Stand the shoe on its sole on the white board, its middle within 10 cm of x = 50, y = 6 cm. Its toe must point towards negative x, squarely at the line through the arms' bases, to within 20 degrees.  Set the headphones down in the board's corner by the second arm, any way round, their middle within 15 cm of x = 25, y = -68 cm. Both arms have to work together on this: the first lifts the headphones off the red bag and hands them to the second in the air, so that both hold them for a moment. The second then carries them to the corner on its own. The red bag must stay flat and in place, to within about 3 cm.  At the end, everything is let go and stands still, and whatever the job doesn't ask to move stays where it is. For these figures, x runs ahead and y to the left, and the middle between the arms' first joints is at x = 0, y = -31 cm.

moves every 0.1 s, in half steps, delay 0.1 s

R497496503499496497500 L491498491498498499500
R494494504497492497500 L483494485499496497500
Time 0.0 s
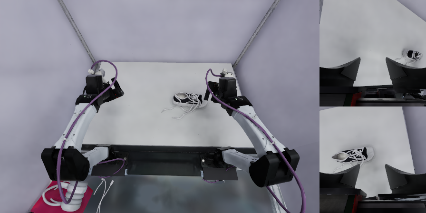C561 R576671356514565575598502481087 L432672364509566575594469516088

R485490508493480490494 L462488463496490494500
R477484516491470487494 L445478443495486491500
R464476525489454482489 L427470411492478488500
R453466535490442478493 L421470386490474484500
R441470537490428473490 L420476364487470485493
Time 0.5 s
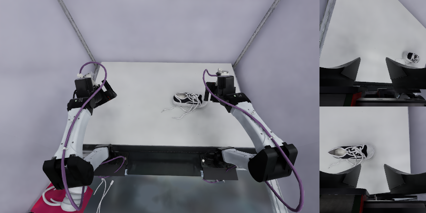C561 R574672358509569571600494493077 L421669356502567574589465529088

R435478536489420471494 L426478351484468486493
R432486537491416472491 L436484347483466490492
R430488536493414472495 L444488346481466493500
R428492537497412474492 L453490350478464499495
R423494537498410475495 L458494353477464502500
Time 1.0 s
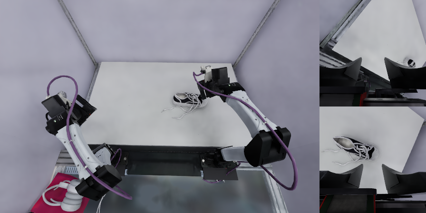C561 R566672365490576564591481537064 L401667328482574565571464561078

R421498538501408478491 L465494358473466505495
R418500539503406479494 L465496361471466506500
R414504537508406484491 L472496361471466506495
R411508536509406485494 L474494362471466506500
R410514533512408488489 L477498359469466505495
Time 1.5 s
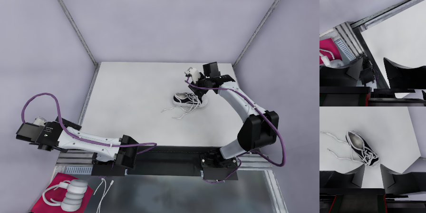C561 R555677374471581551558473577052 L391668298459582540542478588071

R410518533515410492492 L479498360469468505500
R419518527515422496490 L481506357470470508495
R425514525515430500494 L479510349471468511500
R436502523516446503493 L470524356475472521494
R444492525517458506500 L456540363477476531500
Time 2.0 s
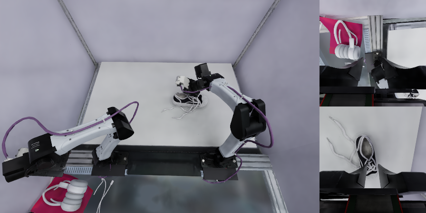C561 R543687379456584533514470594037 L387671265449586506504495600064

R455482521515472507500 L442558392485488542494
R462474520514480509500 L427560411487494551500
R468474516511486510500 L417548437489504557495
R471474515509490509500 L415534454489508557500
R472474513507492508500 L426510470490512550500
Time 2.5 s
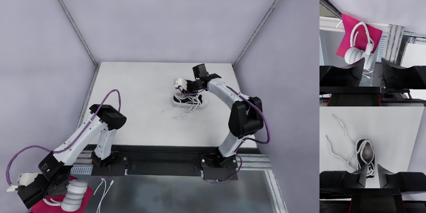C561 R541687380454583532506467594035 L380687251434575497493498600056

R472476513507492508500 L439496480491510544500
R477478511506494507500 L455484488492508532500
R483486508504496506500 L469482495496506522500
R492494503 L479482497500504515500
L485486500501504512500
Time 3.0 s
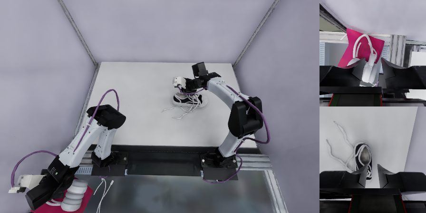C561 R537684382450580533504464593035 L373688248424565497497501600056

L488490501503502508500
L490492502503502508500
L492492503502502505500
L497494503
hold
